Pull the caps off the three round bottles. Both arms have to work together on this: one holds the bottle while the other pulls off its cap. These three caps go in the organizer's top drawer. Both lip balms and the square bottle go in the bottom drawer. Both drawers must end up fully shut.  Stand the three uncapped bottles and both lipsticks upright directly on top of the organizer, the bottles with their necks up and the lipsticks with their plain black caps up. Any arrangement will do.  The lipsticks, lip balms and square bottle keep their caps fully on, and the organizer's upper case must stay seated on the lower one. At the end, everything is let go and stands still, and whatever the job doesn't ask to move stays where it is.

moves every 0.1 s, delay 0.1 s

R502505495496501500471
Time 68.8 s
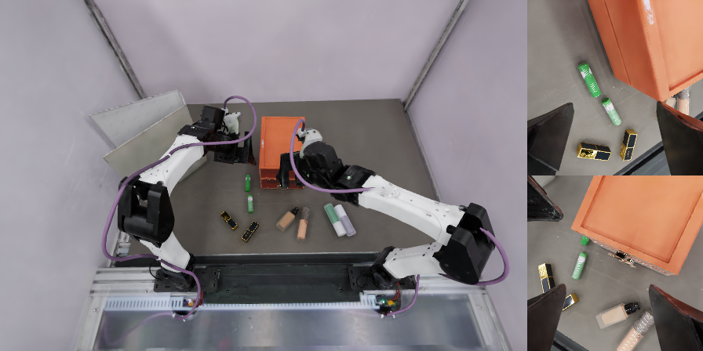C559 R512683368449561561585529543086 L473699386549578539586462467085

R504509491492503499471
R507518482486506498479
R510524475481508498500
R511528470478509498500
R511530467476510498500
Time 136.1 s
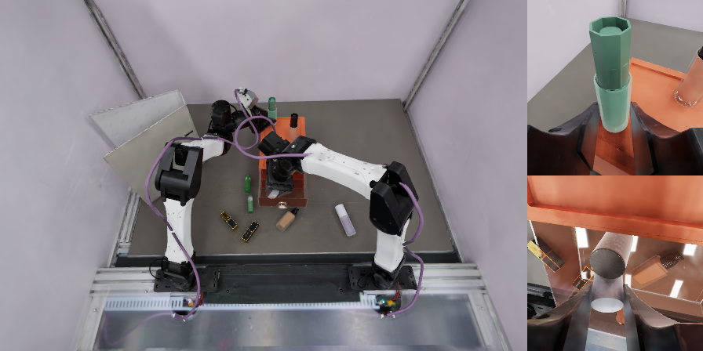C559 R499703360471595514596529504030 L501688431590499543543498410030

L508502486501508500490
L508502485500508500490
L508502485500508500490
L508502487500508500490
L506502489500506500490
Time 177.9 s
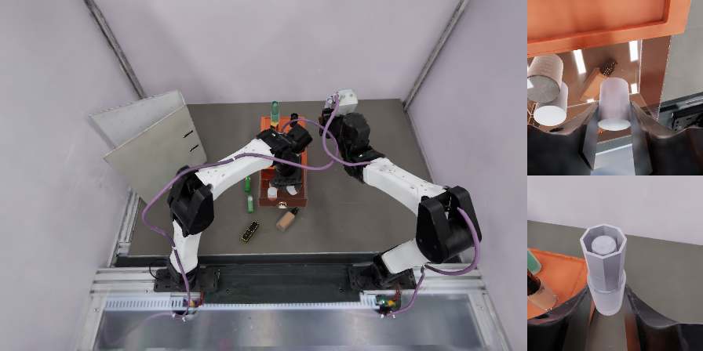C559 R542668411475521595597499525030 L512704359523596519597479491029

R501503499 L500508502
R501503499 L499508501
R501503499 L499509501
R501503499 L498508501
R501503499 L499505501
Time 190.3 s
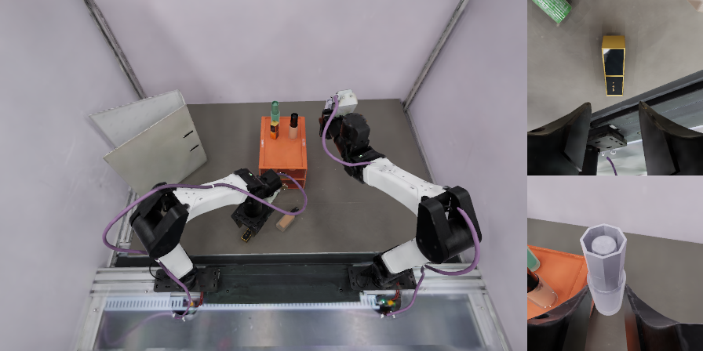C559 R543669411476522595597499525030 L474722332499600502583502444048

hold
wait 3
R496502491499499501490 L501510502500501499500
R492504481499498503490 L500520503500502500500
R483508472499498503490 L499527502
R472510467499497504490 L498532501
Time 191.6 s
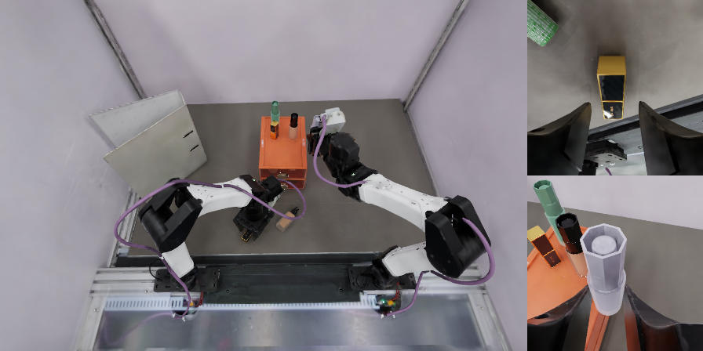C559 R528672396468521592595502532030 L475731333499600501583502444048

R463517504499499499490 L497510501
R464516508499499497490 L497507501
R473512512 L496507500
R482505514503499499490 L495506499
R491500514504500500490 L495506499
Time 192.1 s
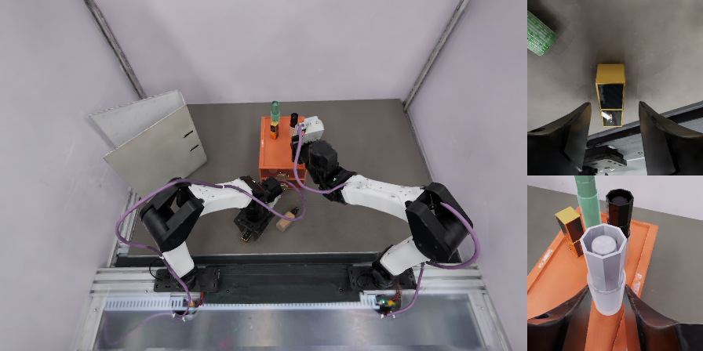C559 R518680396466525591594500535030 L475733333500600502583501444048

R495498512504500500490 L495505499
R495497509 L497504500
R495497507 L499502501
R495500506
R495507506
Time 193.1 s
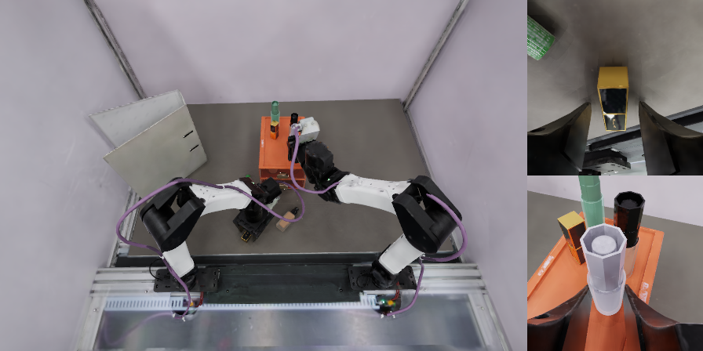C559 R516682398466520592594499535030 L474734333500600502581501442048

R501517499
R502518499
R502517498497500498490
R502514498
R502512498
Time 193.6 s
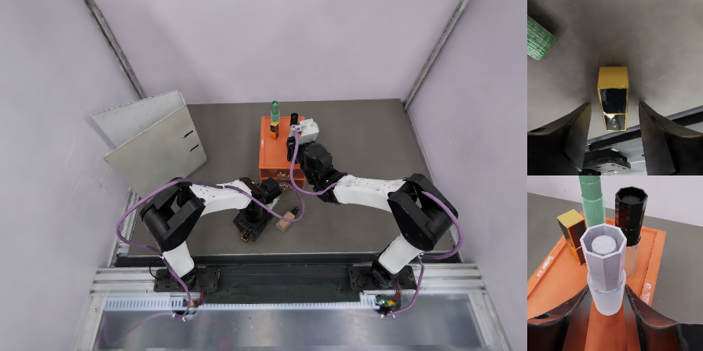C559 R515683399465520592594499535030 L474734333500600502582501442048

R502512498
R502512498
R502511498
R502510499
R501506499
R501503500
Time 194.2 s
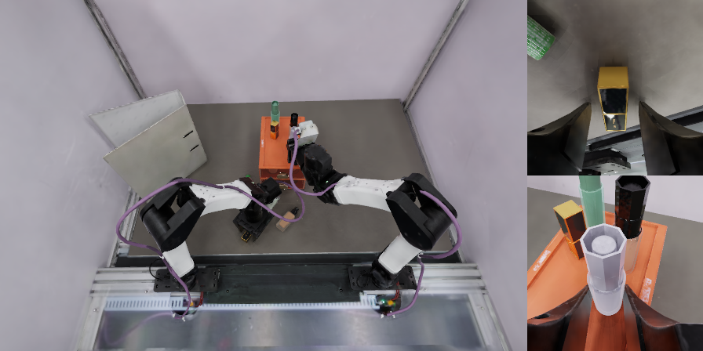C559 R516686398466522591594499535030 L474734333500600502582501442048

hold
hold
R500501500500500500528 L499500499500500500460
R500501500500500500528 L499500499500500500460
R500501499500500500527 L499500499500499500464
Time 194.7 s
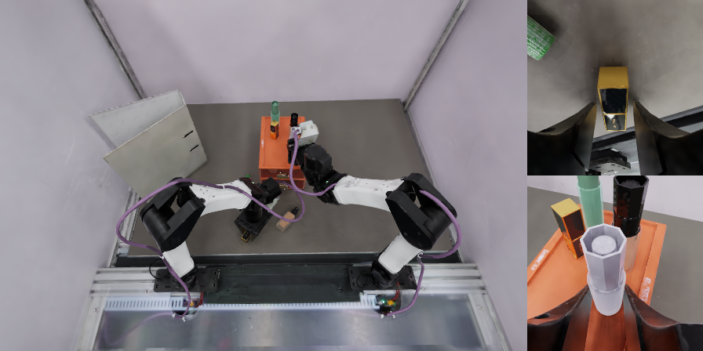C559 R516686398466522591594499535042 L474734333500600502582501442029

R500501499 L500500499500500500479
L500500499500500500479
L500499500500500500479
L500500499
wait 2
R502495492
R504489485
R508482473500499499500 L500491500
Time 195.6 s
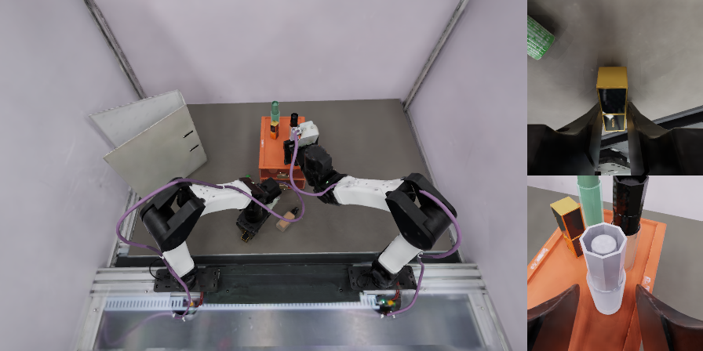C559 R516687398466523591594498535057 L474734333500600502582501442022

R512472464501498499500 L500484500
R509473468 L500482500
R509472472500492495500 L503467503503499498490
R510476476497487489500 L507452507508498495490
R510482473495481483500 L509445513516497492490
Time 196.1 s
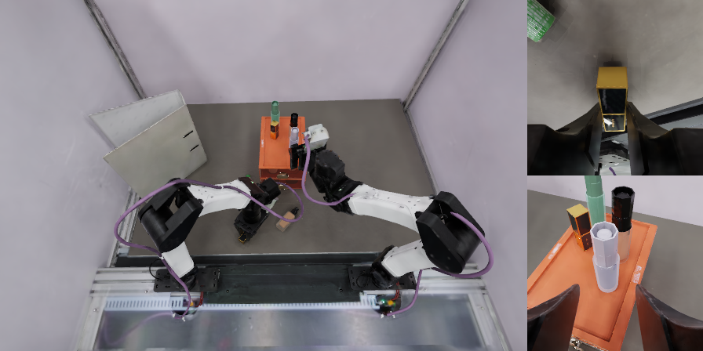C559 R520677387461522590592497540057 L472730331498600500582502443022

R508481470496476481500 L508445517522495490490
R505486471496474481500 L504450523525494491490
R501492470496473481500 L502454528527493491490
R498499469496472482500 L501458536527492492490
R497502468496472482500 L502458542528492491490
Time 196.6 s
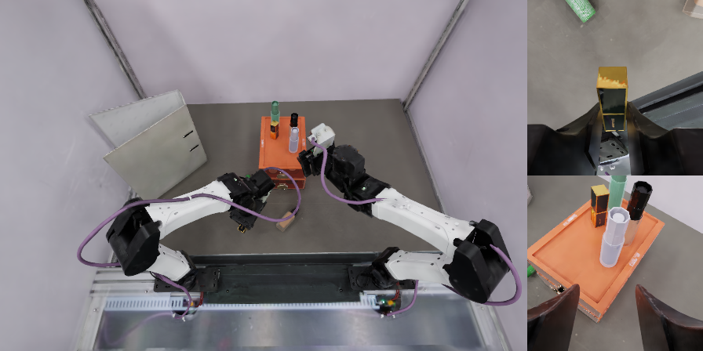C559 R524674378446535576576483562057 L473713337508596525586506449022

R496499475497478487500 L504468536523494493490
R496499477498479488500 L506467542524494492490
R496499477499479489500 L506465547525493491490
R497497480500481491500 L506466546524494491490
R497498480500481492500 L507462550526495490490
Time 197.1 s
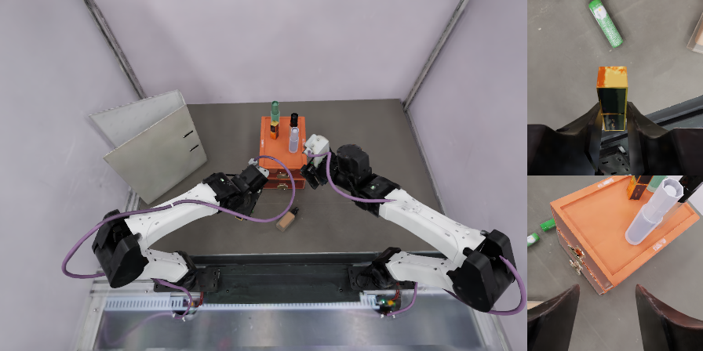C559 R524680370436550559556476580057 L472705347511589545590511457022

R496498480501480492500 L507460553527495490490
R496497482501481493500 L507462552525496490490
R495499482501480492500 L506461555526496490490
R494501482500480492500 L506459556527496490490
R494501484500481493500 L506460554527496491490
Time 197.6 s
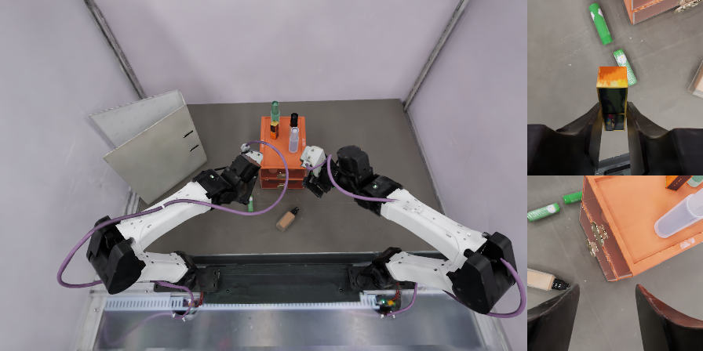C559 R523684365432557546538474589057 L472699359514578561593511464022

R494505484500480492500 L505459556528496491490
R494509484499479491500 L504459557528495491490
R494509485499480492500 L503459555527495491490
R493509485498479492500 L503458557528495491490
R493510485498479492500 L504460559529495491490
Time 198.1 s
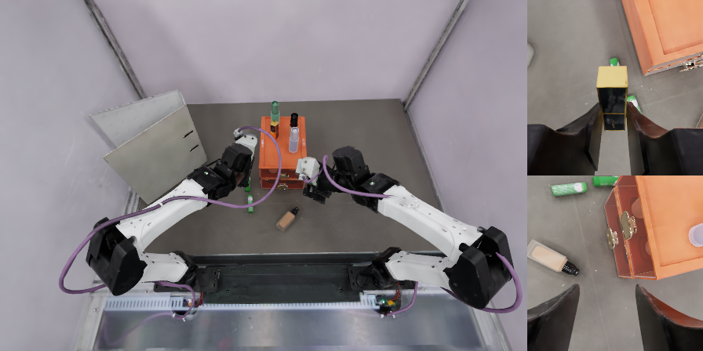C559 R522691359431566530516473595057 L472691375516562577595511472022

R493508486498480493500 L504463555527495492490
R492510486498479493500 L504463557528494491490
R492511485498477492500 L503459558529494490490
R491509487498479494500 L503458553528494491490
R491511486498478493500 L501456554530494490490
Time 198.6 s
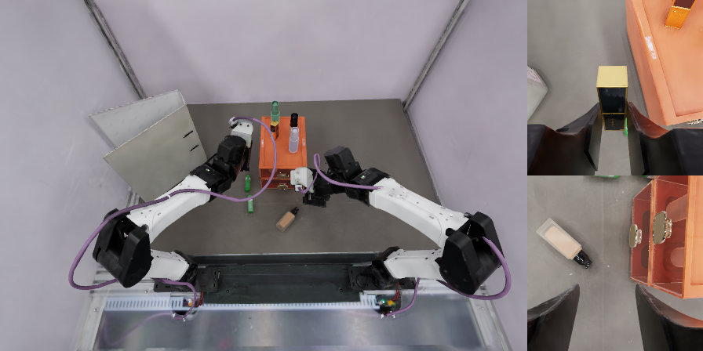C559 R520699356435575513491476597057 L471686393515541590598509480022

R491512484498476493500 L501454554532494490490
R491507486498479494500 L500457546528494491490
R489510484497476494500 L499455547530493490490
R489510483497476494500 L500452545532493489490
R489507485497479495500 L499454538529494490490
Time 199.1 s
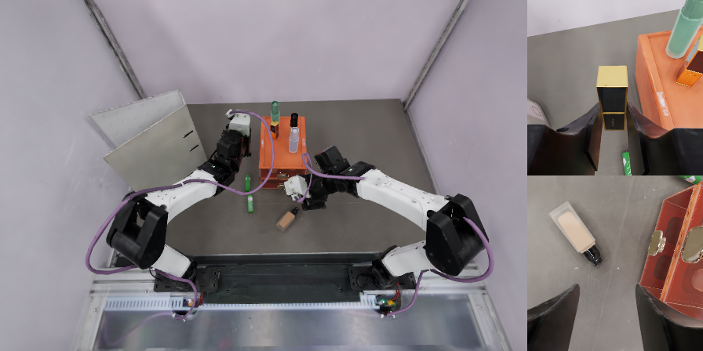C559 R519706354442581500471479593057 L472683406512522597599506486022

R490510484496477494500 L497459526523495492490
R490510484496476493500 L497460515518497494490
R490507486496479495500 L497462509515497495490
R492508485495479495500 L497468508512497497490
R494506485495481495500 L497472507511497497490
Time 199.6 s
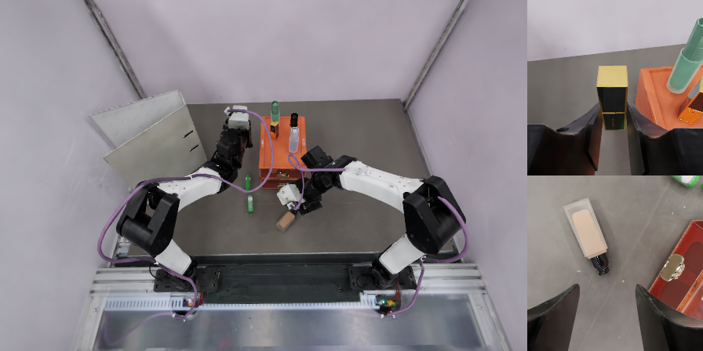C559 R516713352452587486449485585057 L472679413510509599599502489022

R493504486496481495500 L497473506510498497490
R494502486496484496500 L498475506509498497490
R496501485496485495500 L498479505507499498490
R497501488496485495500 L499484504506499498490
R497502489496485494500 L500487503504500498490
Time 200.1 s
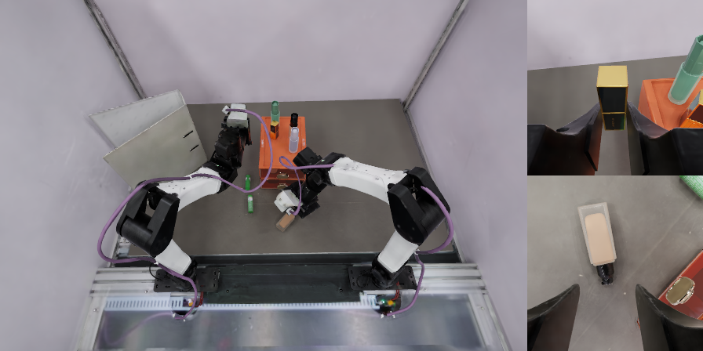C559 R514717350460589476433490574057 L471674414508502600600502492022

R498504488496484493500 L501490502
R500502488496487494500 L502495501
R502499488496490495500 L502498500
R503496490497494496500
R502494491497496497500
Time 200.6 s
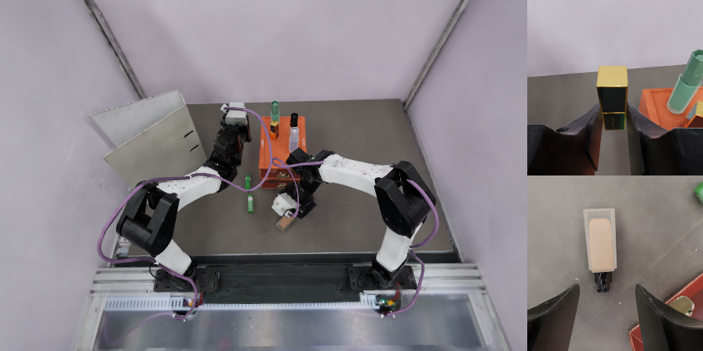C559 R512720349467590472425493566057 L471671415508499600600501492022

R501494491497496498500 L501502499
R501494491497497498500
R501495492497497498500
R502498492497498498500
R503499494497499498500
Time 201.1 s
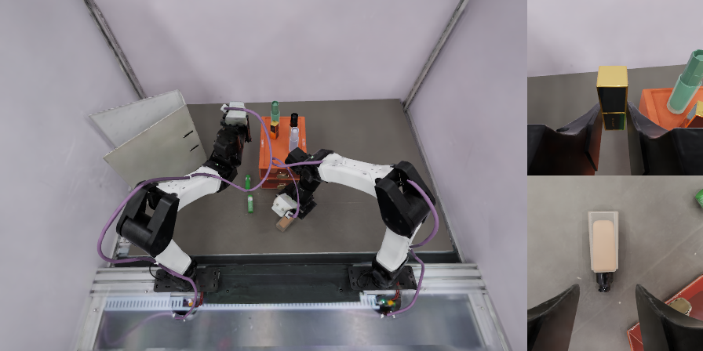C559 R512718348469590470423494564057 L471671415508499600600501492022

R502501496
R501501498
hold
hold
R499499501
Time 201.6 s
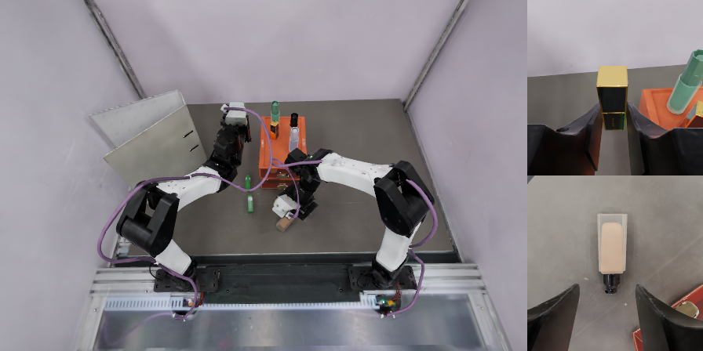C559 R513718347471590468423497563057 L471671415508499600600501492022

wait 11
R493506497500499501500
R489512494500498501500
R489513493
R490518490
R494519490
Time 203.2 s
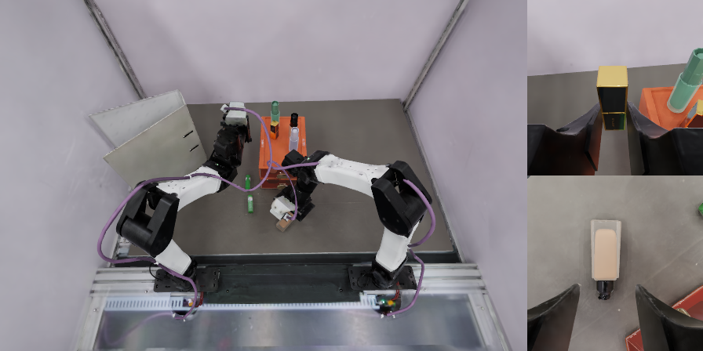C559 R510719347470590469421495561057 L471672415508499600600501492022

R497520489
R500521487497501498500
R501519488497501497500
R502518488497501497500
R501518489497501497500
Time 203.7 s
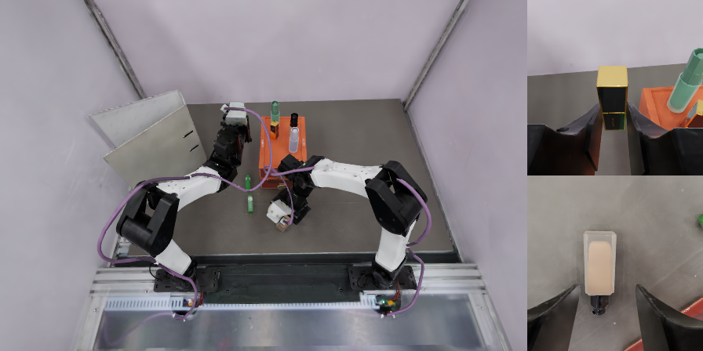C559 R507723346469590470421493561057 L471672415508499600600501492022

R502518488497501497500
R504517488497501497500
R505515489497501497500
R506512490497502497500
R506511491497502497500
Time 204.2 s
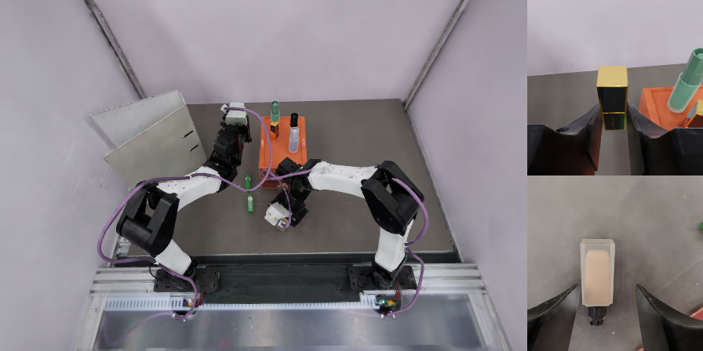C559 R506725345468590470421493561057 L471672415508499600600501492022

R507511490497501497500
R507511490497501497500
R506509491497501497500
R503505495
R501502499
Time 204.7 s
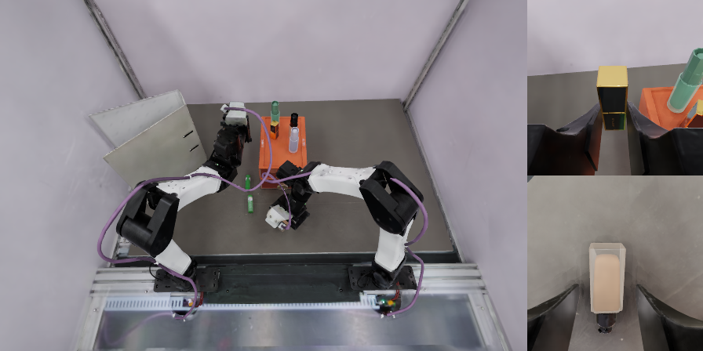C559 R507728342470590468422496562057 L471672415508499600600501492022

hold
hold
hold
R501500500500500500460
R501500500500500500460
